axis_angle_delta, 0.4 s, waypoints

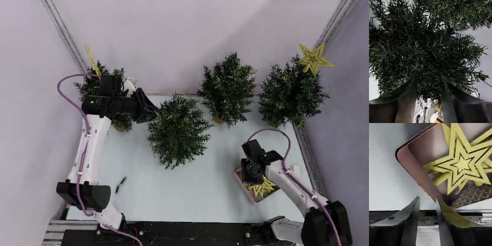R 200 -232 80, 16 0 -99, -3 -100 0, 29. L 367 150 351, 44 -69 -57, 9 -60 79, 35. Camera -82 33 980, 55 2 -84, 2 -100 -1

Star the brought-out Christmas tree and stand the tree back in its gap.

right position: 0.5 -1.8 1.2; rotation: -0.17 -0.01 -0.99 24.6; gripper: 3.0
left position: -0.1 -0.1 0.0; rotation: 0.38 -0.81 -0.44 0.6; gripper: 0.0
